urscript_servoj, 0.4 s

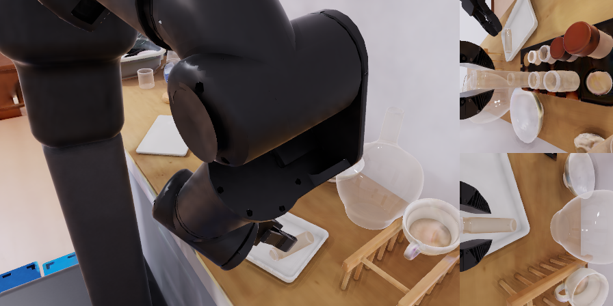R joints 134 -103 -55 -122 -66 -30 -49, 263 -305 66, 71 2 -71, 3 -100 0, 37. L joints 78 159 41 -82 -102 7 31, 473 -29 183, -5 -71 -70, 100 -7 1, 28. Camera -85 -708 580, 42 74 -53, 87 -49 0
servoj([2.3345, -1.7913, -0.9596, -2.1290, -1.1554, -0.5220, -0.8594]) # right
rq_move(156) # right
servoj([1.3621, 2.7693, 0.7199, -1.4238, -1.7858, 0.1248, 0.5334]) # left
rq_move(178) # left

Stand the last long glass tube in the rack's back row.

rq_move(154) # right
servoj([1.3770, 2.7750, 0.7156, -1.4146, -1.7899, 0.1286, 0.5264]) # left
rq_move(215) # left
